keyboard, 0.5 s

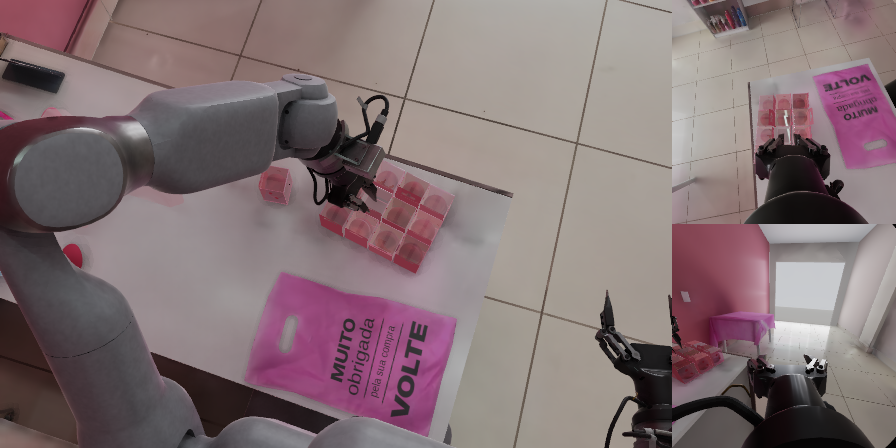R 442 964 183, 8 27 96, 100 -2 -8, 88. L 56 1030 348, 34 93 -9, -46 9 -88, 20. Camera 1110, 0 96 29, 100 0 0

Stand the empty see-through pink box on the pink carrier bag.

L> a1 s2 x20
